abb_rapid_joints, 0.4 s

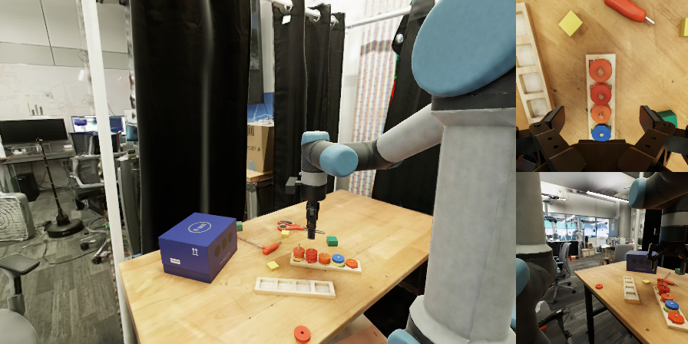R joints -210 -87 118 -120 -90 -62, 464 -117 118, 0 0 -100, 52 -85 0, 85. Camera 57 491 496, 71 -66 -25, -69 -72 -2
MoveAbsJ [-210.4,-87.4,117.5,-120.2,-90.0,-62.0], vmax, fine, tool0;
g_MoveTo 84.9;

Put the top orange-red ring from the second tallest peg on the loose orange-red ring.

MoveAbsJ [-210.4,-87.3,117.7,-120.1,-89.9,-61.9], vmax, fine, tool0;
